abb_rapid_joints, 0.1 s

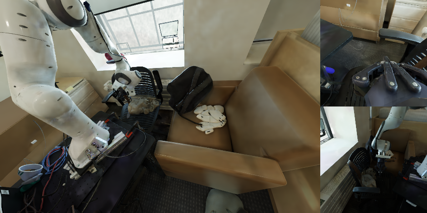R joints 7 35 5 -133 64 124 11, 346 244 0, -38 72 -59, 87 49 4, 0. Camera 15 -549 543, 52 48 -71, 52 -84 -18
MoveAbsJ [6.7,34.7,5.2,-132.9,64.0,124.2,11.3], vmax, fine, tool0;
g_MoveTo 0.0;

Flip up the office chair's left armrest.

MoveAbsJ [8.3,39.2,7.8,-131.3,69.9,127.4,11.5], vmax, fine, tool0;
g_MoveTo 0.3;
